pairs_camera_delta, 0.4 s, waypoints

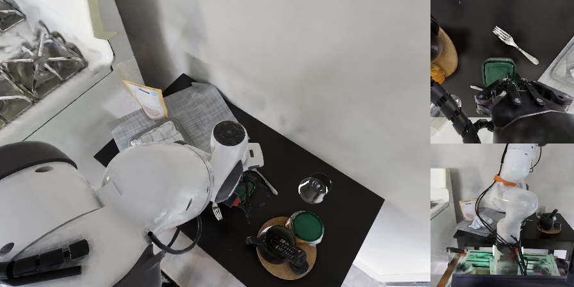R 47 116 901, 5 41 91, -79 -54 29, 15. Camera 912, -1 -46 -89

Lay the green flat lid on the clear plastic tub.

position x=+0 y=+0 z=+0 grip=+17
